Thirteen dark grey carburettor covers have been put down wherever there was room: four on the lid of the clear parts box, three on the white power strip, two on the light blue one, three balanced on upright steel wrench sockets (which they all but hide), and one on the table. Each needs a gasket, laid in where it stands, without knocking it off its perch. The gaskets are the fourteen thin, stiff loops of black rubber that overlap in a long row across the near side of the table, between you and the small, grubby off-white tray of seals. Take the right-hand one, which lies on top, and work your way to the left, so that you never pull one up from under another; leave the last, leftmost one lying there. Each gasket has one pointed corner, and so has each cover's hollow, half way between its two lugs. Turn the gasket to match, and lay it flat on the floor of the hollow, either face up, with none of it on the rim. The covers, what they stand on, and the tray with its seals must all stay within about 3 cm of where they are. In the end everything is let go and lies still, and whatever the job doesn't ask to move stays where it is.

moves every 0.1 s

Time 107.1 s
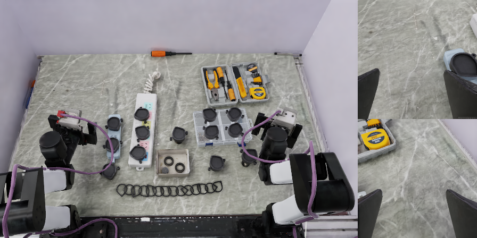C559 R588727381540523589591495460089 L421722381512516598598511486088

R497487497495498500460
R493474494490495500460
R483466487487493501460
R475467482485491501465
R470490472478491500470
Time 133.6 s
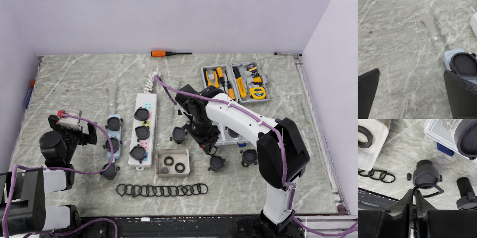C559 R524726353502600500581499558004 L421722381512516598598511486088

R505492530498482502497
R503492534498481502497
R503493534498480502497
R505494530498480502497
R505493525498480502497
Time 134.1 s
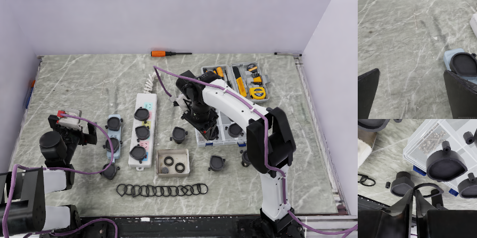C559 R525727366502600498568500574004 L421722381512516598598511486088

R504493516498484502497
R503492513498487502497
R503492511498489502497
R502492512498491503497
R502493508498494503497
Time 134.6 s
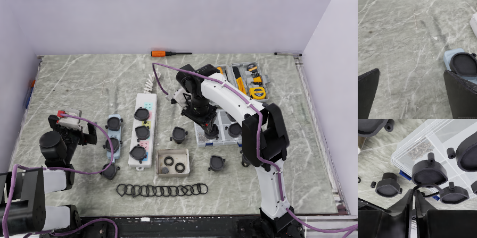C559 R525726372503600497557501582004 L421722381512516598598511486088

R502497504498496502497
R501499500499497502497
R500502500499498503497
R500504499
R501505499
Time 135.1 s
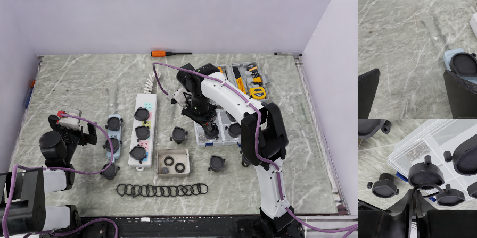C559 R526727373503600497555501583004 L421722381512516598598511486088

R500504499
R500502500
hold
hold
hold
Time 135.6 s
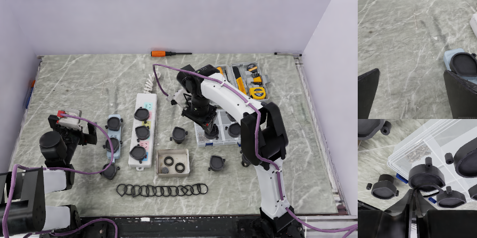C559 R526728372503600496555502584004 L421722381512516598598511486088

hold
hold
R500498500
R499497500
R499496500
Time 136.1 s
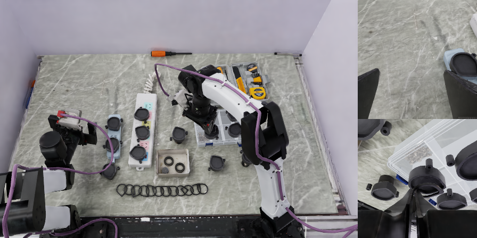C559 R526729372501600495555504584004 L421722381512516598598511486088

R499497500
R500497500
R500497500
R501499499500500499497
R502502499
R502504499499500498497
R502504499
R501502500
R501502500
R502502500
R502502500
R502502500
R501502500
R501502500
R501502500
R501502500
R501502500
R501502500
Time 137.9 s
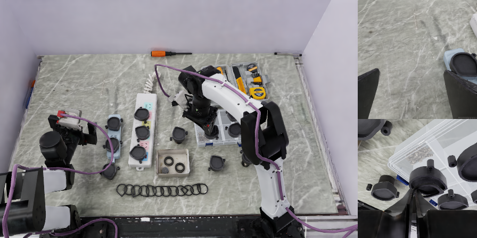C559 R526730372501600494555504584004 L421722381512516598598511486088

R501502500
hold
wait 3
R501502500499500500497
R502505500
R502507500498500499497
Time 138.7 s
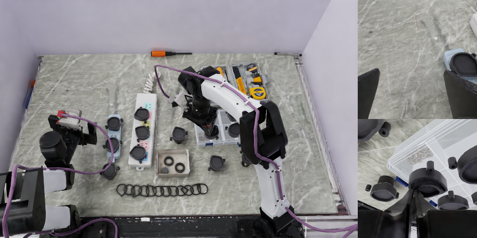C559 R526731372502600493555505584004 L421722381512516598598511486088

R502505500
R502504499
hold
hold
hold
R500499501500500501514
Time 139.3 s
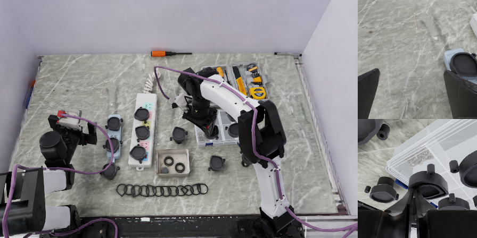C559 R527732371503600492555505584004 L421722381512516598598511486088

R500499501500500501507
R500499501500500501505
hold
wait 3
R499488501501500501500
R499477501502500501500
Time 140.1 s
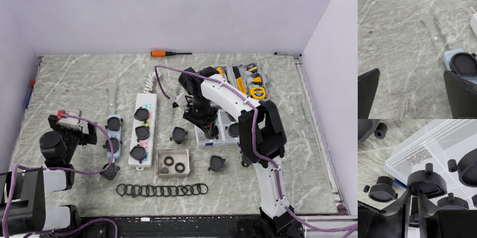C559 R527732372503600492555505584010 L421722381512516598598511486088

R496474490502504501500
R494475477502508500500
R493480462502512500500
R491482451502514500500
R487485450503514500500
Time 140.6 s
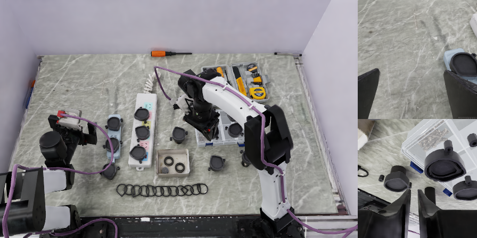C559 R527726363504600491562505579010 L421722381512516598598511486088

R485489452504515501500
R484493455505517501500
R485496457504517502500
R484497457505518502500
R484499457505519502500
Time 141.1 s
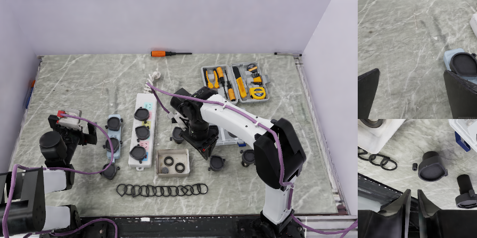C559 R522725345504600492573502569010 L421722381512516598598511486088

R486500465505517502500
R487504467505518502500
R487509469505520502500
R489516469505522502500
R489519472505523502500
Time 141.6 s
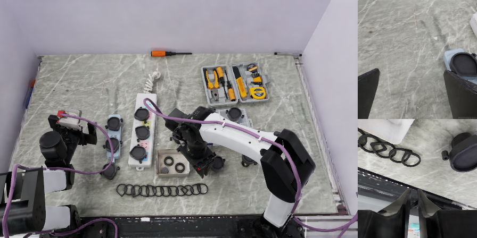C559 R520729332505600493584500554010 L421722381512516598598511486088

R490522482506524502500
R491522490506523502500
R491516496506518502500
R492514499506515502500
R493512500506512502500
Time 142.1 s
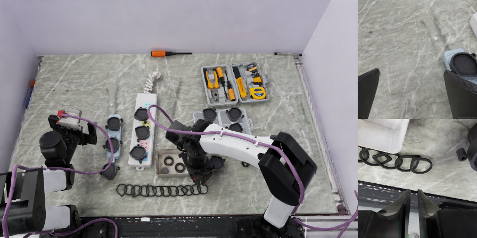C559 R518735328504600494593499536010 L421722381512516598598511486088

R496514499505510502500
R498510499505507501500
R498509500504505501500
R497508501504503501500
R498510500504502501500
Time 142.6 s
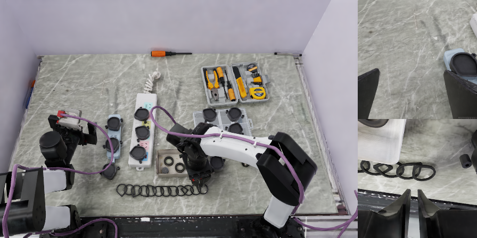C559 R517739328502600496596499529010 L421722381512516598598511486088

R499512499503502500500
R500513498503501499500
R500510499
R500509498
R501508498
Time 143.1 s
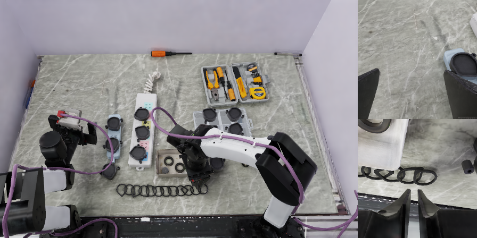C559 R517741329501600498596500528010 L421722381512516598598511486088

R502507497
R502507497
R502507497
R502506497
R501504499
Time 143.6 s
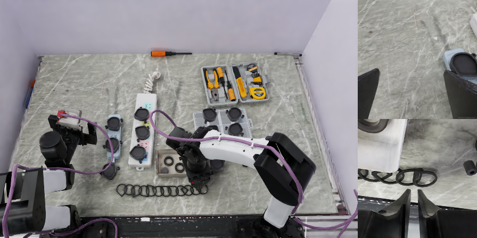C559 R517742328502600498596498528010 L421722381512516598598511486088

hold
hold
hold
hold
hold
R500504499499500500506
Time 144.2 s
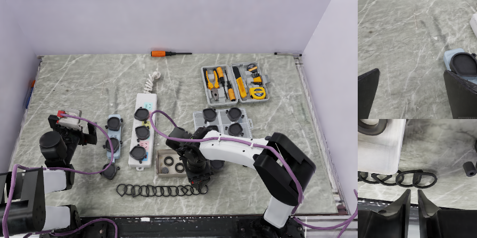C559 R517742328503600499596498527011 L421722381512516598598511486088

R500507498499500500506
R500509498499500500505
R500510498
R498509499
R498509499
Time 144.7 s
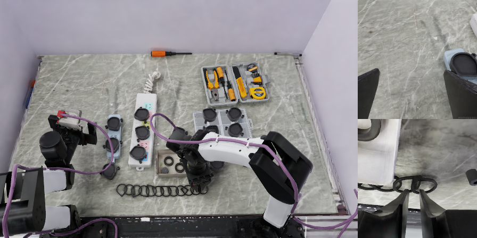C559 R518746328504600498596497527015 L421722381512516598598511486088

R497506499
R498503499
R498500500
hold
hold
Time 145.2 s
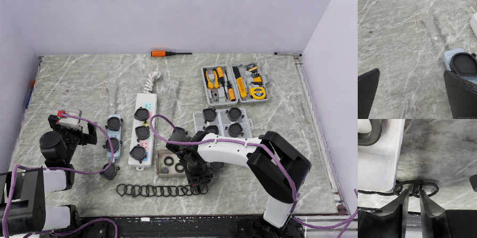C559 R517747328503600499596497527015 L421722381512516598598511486088

hold
R499500499500500501484
R499500499500500501484
R499499499500500501491
hold
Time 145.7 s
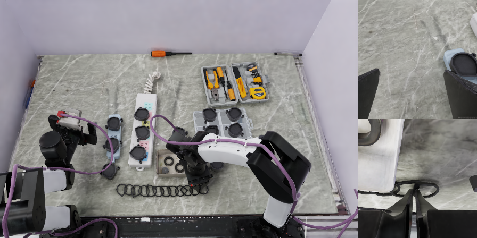C559 R518747328503600499596497527004 L421722381512516598598511486088

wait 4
R498488500501500502497
R497477501502500503497
R498465503501503504497
R500455505501506503497
R505451515500509503497
R511450524499512503497
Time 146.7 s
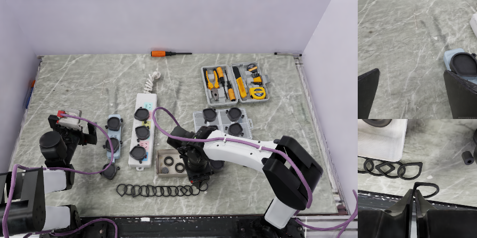C559 R517737329498600501597501524004 L421722381512516598598511486088

R519461531498514503497
R524472533498514502497
R524482530497512502497
R521487529498510503497
R517489529499510504497
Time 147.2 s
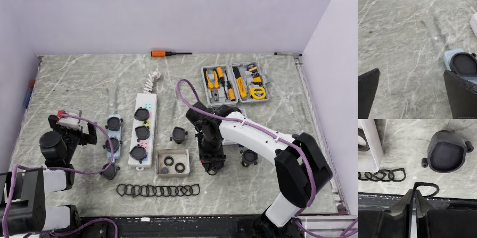C559 R525730341496600500600504503004 L421722381512516598598511486088

R514492527499509504497
R509493521499506503497
R506495519500504503497
R504498517500503502497
R505500517499503502497
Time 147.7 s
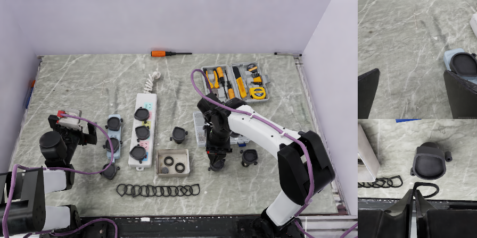C559 R529730346494600500600506493004 L421722381512516598598511486088

R503499515
R501501514
R498502512
R498504511502499502497
R499506510
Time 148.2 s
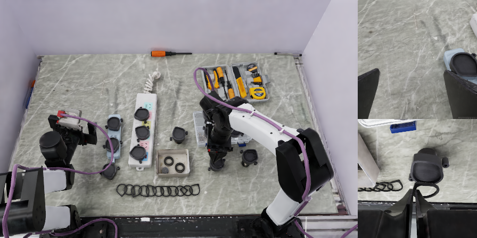C559 R530731349493600500599507491004 L421722381512516598598511486088

R500508508
R502507506
R502506505
R502504504
R502503504
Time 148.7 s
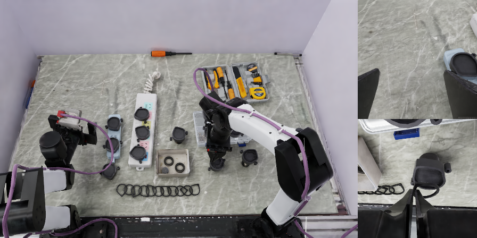C559 R529732349492600501599508491004 L421722381512516598598511486088

R503503504
R503503504
R502502503
R501500503
R500498503
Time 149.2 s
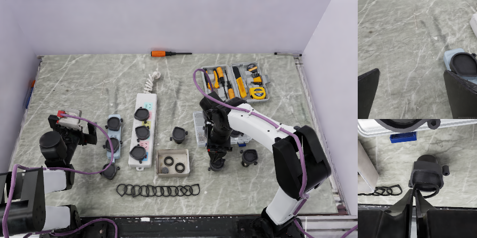C559 R530734350493600500599507492004 L421722381512516598598511486088

R499498502
R499498502
R499498502
R499498502
R499498502
R499498502
R499498502
hold
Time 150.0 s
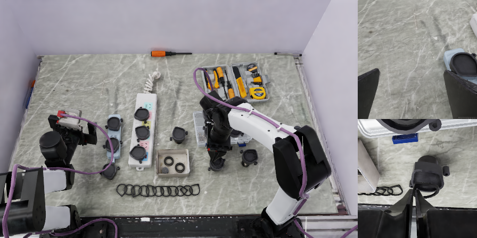C559 R530733350492600500599508492004 L421722381512516598598511486088

hold
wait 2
R501504498498500499497
R501506498497500499497
R502509497496500498497
R502510497496500498497
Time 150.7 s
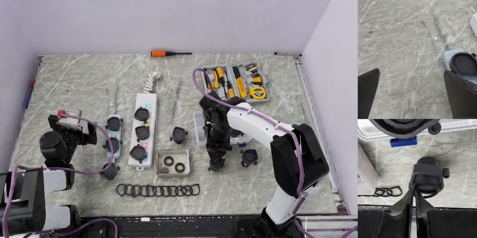C559 R530735350493600498599507492004 L421722381512516598598511486088

R502510497496500498497
R501508498497500498497
R501505498
R501502499
hold
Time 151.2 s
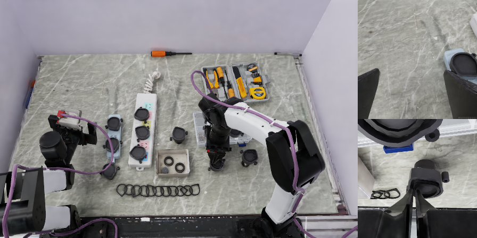C559 R530737349495600495600505491004 L421722381512516598598511486088

hold
R500500500499499500514
R500500499499499500507
R500501499499499499505
R501501498
R501501498
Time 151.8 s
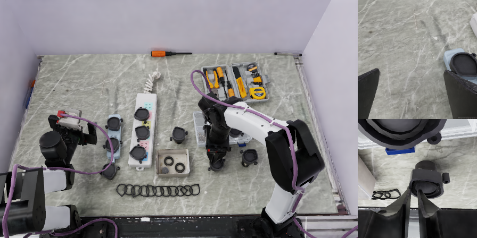C559 R530737350495600495600505492010 L421722381512516598598511486088

R501500498
R501500498
R500489499501500501500
R500478501
R492473493503500501500
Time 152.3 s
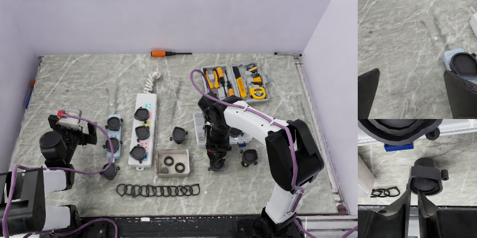C559 R530735350495600494600504492010 L421722381512516598598511486088

R484470485503499500500
R477477473503499500500
R470482464502498499500
R475488469
R477493471503502498500
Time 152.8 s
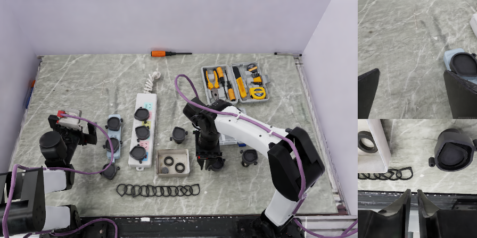C559 R521730340496600494600504498010 L421722381512516598598511486088

R478497472503503497500
R477502472504502497500
R478507472504501497500
R485515480504502497500
R490521487504502496500
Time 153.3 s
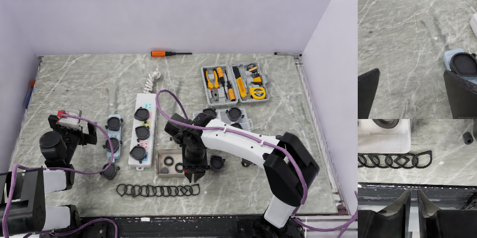C559 R512731330498600495600502502010 L421722381512516598598511486088

R496521494504503496500
R498522497504502496500
R500521499504502497500
R500521499504501498500
R501517499503501498500
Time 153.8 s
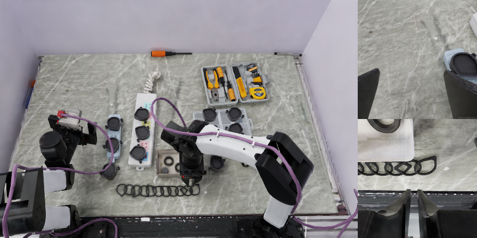C559 R511736329500600496600500501010 L421722381512516598598511486088

R501516499503501498500
R501515500503501498500
R502517499503501498500
R503518499503501498500
R503517498503501498500
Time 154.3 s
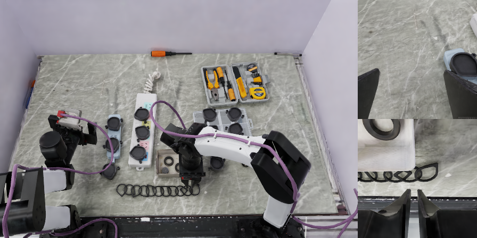C559 R510739329500600496600500501010 L421722381512516598598511486088

R502513499503501498500
R502510499503501498500
R502509499502501498500
R503508499502501498500
R503508498502501498500
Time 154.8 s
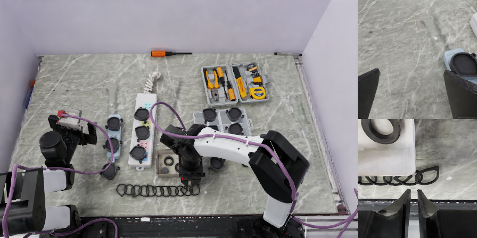C559 R510741329500600497600500501010 L421722381512516598598511486088

R503507498502501498500
R503506498502501498500
R501504499
R501502501
hold
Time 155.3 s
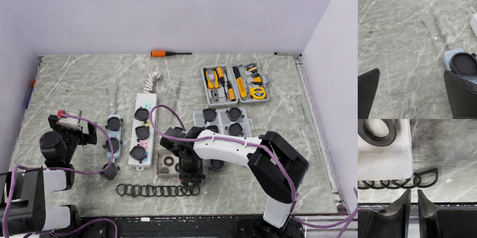C559 R511742328502600498600498500010 L421722381512516598598511486088

hold
hold
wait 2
R500503499500500500506
R500506499500500500506
R500509499500500500505
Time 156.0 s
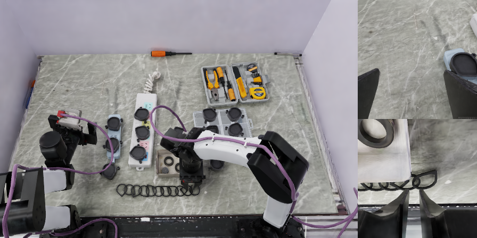C559 R511743328502600499600498500015 L421722381512516598598511486088

R499510500
R498510500
R497509501
R497506501
R498504501
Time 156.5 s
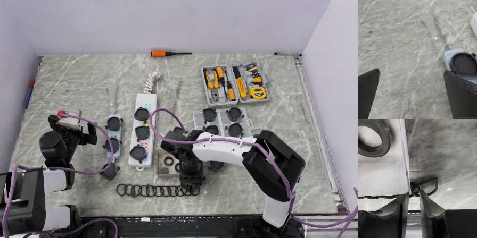C559 R511747328502600498600498500015 L421722381512516598598511486088

R498501500
hold
hold
hold
R499500500500500500485
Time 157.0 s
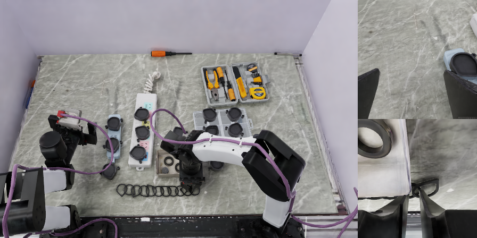C559 R511747328502600499600498500012 L421722381512516598598511486088

R499500500500500500485
R499500500500500500491
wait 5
R499489501501501501497
R498478502501501502497
R499463504501500502497
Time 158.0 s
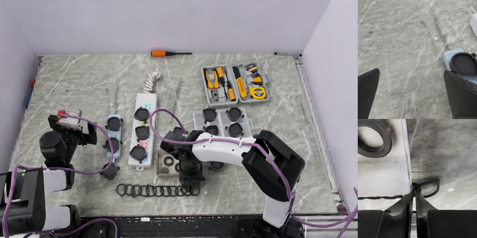C559 R511747328502600499600498500004 L421722381512516598598511486088

R499449507502499503497
R509438519502498504497
R521435529502497503497
R532450536501496502497
R538465537500496500497
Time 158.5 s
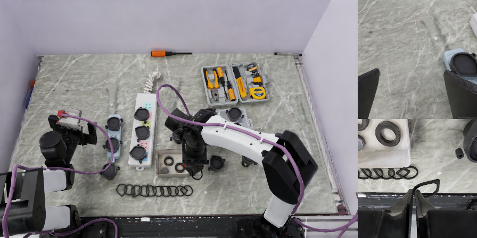C559 R514729338499600501600501499004 L421722381512516598598511486088

R539477532499494499497
R527483520499493500497
R523486523500493501497
R524489527500493502497
R528491534500494502497
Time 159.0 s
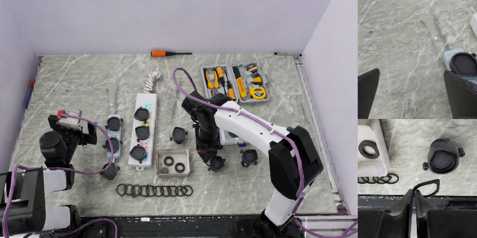C559 R523726346500600501600500502004 L421722381512516598598511486088

R522493528500496502497
R522494527500495502497
R522494527500493502497
R521493530500493502497
R526493535500494503497
